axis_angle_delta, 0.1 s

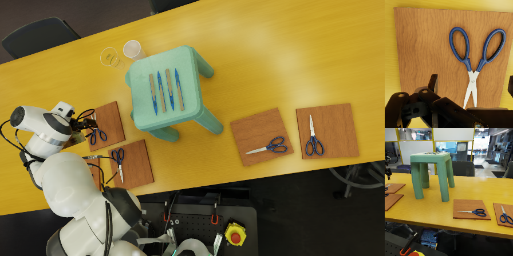R 542 508 99, -2 2 -100, -34 94 3, 84. Camera 452 -196 965, 11 22 -97, 3 -98 -22

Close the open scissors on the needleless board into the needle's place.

position: 0.9 2.4 -5.6; rotation: -0.57 -0.50 -0.65 2.1
